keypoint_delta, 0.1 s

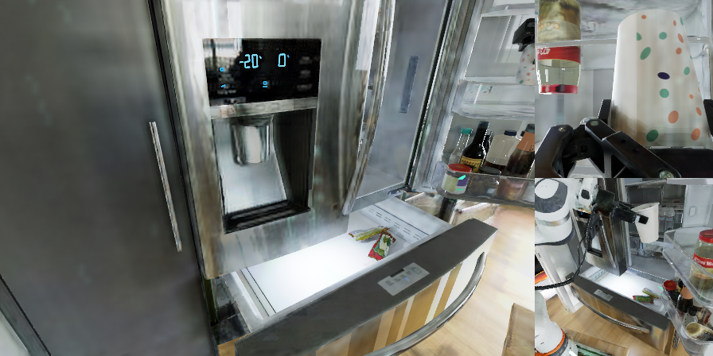R 635 -4 664, 43 39 82, -89 0 47, 82. Camera 747, -1 43 90, 100 2 0

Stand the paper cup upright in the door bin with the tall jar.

R505490517502496499512496499
